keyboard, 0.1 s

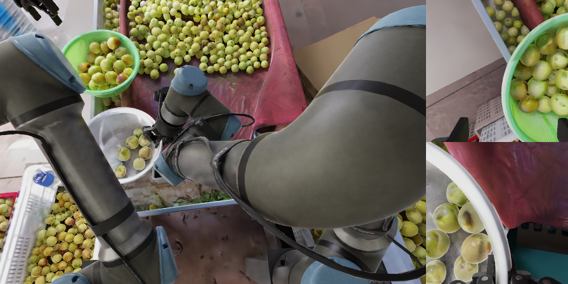R -171 750 321, -39 91 -10, 91 40 12, 13. L -528 600 687, 12 99 -5, 91 -13 -38, 88. Camera 915, 0 92 40, 100 0 0

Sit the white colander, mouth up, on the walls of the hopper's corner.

R> a1 f17 s1 x13 L> x1
